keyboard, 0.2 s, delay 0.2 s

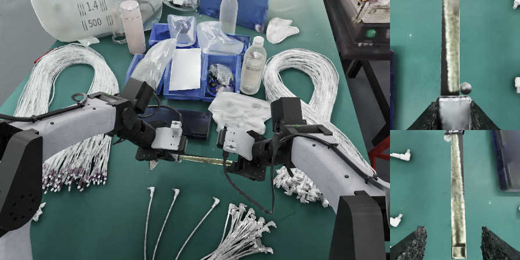R 89 606 381, -58 75 31, 22 -23 95, 49. L -61 639 422, 57 82 6, -20 21 -96, 28. Camera 716, 0 79 62, 100 0 0

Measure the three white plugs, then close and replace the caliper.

R> d10 r17 s4 z6 L> a12 r3 w20 q1 x28
